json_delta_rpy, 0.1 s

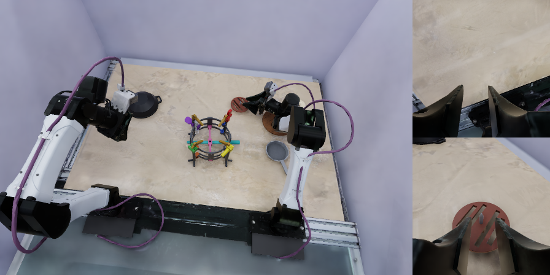R 523 -179 63, 38 92 0, 92 -38 3, 31. L 216 280 203, 38 -18 -91, -42 -91 1, 34. Camera -118 -37 864, 47 3 -88, 10 -99 2

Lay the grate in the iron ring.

{"right": {"position": {"x": 0.8, "y": 2.5, "z": -1.7}, "rotation": {"roll": -0.1, "pitch": 0.2, "yaw": -0.1}}}
